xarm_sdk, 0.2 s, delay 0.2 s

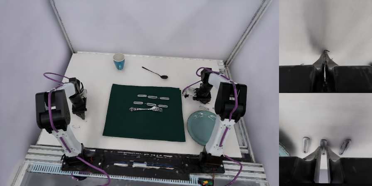R 378 -381 13, -2 0 -100, 100 -7 -2, 12. L 262 355 13, -2 -3 -100, 14 -99 2, 1. Camera -162 28 930, 55 0 -84, 1 -100 1
right.set_servo_cartesian([378.1, -381.0, 12.8, -179.0, 0.2, 86.1])
right.set_gripper_position(119)
left.set_servo_cartesian([262.1, 355.0, 12.6, 178.6, 1.1, 7.8])
left.set_gripper_position(9)

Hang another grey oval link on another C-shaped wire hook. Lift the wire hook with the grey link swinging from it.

right.set_servo_cartesian([379.5, -380.8, 30.5, -178.7, -0.1, 86.2])
right.set_gripper_position(51)
left.set_servo_cartesian([261.9, 359.1, 30.0, 179.8, 0.9, 7.5])
left.set_gripper_position(0)
